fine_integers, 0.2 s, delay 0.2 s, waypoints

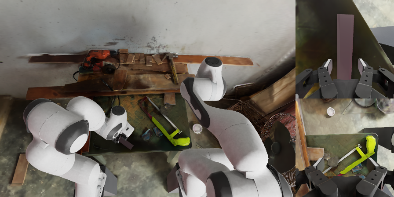R 338 -309 311, 2 1 -100, -100 4 -2, 85. L 229 133 30, -11 8 -99, -81 58 13, 54. Camera -168 -15 1196, 51 -3 -86, -4 -100 2
33784,-30940,31131,-21599,22523,-124,8490,22913,13305,3000,14074,-27349,-1840,5355

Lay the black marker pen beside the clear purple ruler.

33781,-30941,31127,-21599,22524,-122,8490,27869,14671,7080,13757,-27548,-1810,5358
